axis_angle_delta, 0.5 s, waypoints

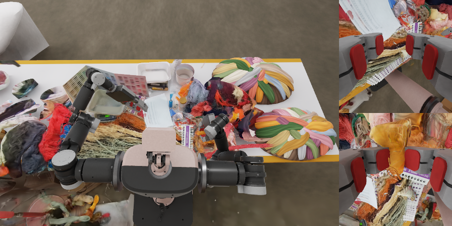R 351 -258 173, 20 11 -97, -96 -19 -22, 13. L 462 146 291, -5 -55 -83, -25 -80 55, 48. Camera -170 -33 1473, 46 0 -89, 2 -100 1

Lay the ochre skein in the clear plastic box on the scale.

right position: 0.7 4.2 1.2; rotation: 0.29 -0.32 0.90 12.7; gripper: 1.2
left position: -2.0 -4.0 1.8; rotation: -0.60 0.38 0.71 11.2; gripper: 5.6
